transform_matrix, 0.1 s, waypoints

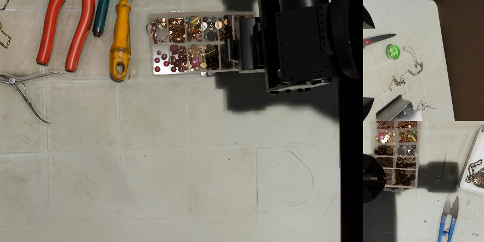R 387 -154 31, 0 0 -100, 9 -100 0, 3. L 471 339 155, 79 -21 -58, -27 -96 -2, 94. Camera 311 -3 727, -1 -9 -100, 0 -100 9
right matrix: 0.996 0.085 -0.001 0.387 0.085 -0.996 0.001 -0.154 -0.001 -0.001 -1.000 0.031; gripper: 0.003
left matrix: 0.557 -0.266 0.787 0.471 -0.168 -0.964 -0.207 0.339 0.813 -0.017 -0.581 0.155; gripper: 0.094

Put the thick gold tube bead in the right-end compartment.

right matrix: 0.997 0.077 0.000 0.387 0.077 -0.997 -0.003 -0.153 0.000 0.003 -1.000 0.031; gripper: 0.000
